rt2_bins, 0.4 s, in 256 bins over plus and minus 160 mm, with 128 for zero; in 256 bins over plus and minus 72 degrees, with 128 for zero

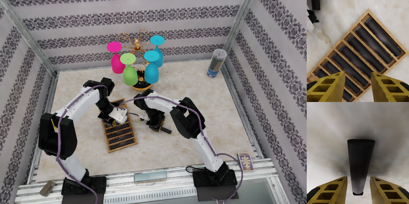R 280 -67 15, -17 -29 -94, 87 -50 0, 30. L 281 156 116, -16 -26 -95, -86 50 1, 34. Camera -127 -14 933, 53 -2 -85, -5 -100 0

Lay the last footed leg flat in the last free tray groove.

0 151 56 162 147 113 89 175 125 52 107 129 129 128 158
